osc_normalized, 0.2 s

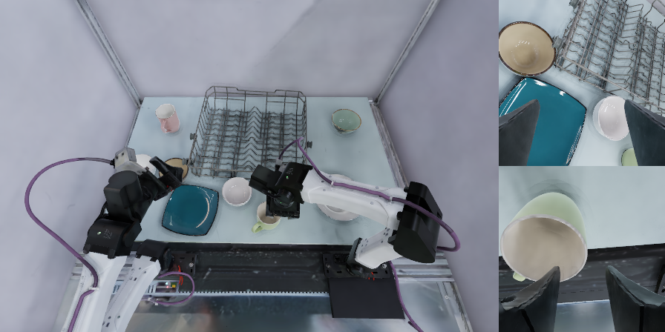R 138 -69 121, 24 -3 -97, -8 -100 2, 44. L 217 270 229, 91 -3 -42, 20 -85 49, 83. Camera -119 12 855, 51 2 -86, 1 -100 -2

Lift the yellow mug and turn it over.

[0.010, -0.004, -0.042, 0.000, 0.000, 0.000, -0.02, 0.000, 0.000, 0.000, 0.000, 0.000, 0.000, -1.00]
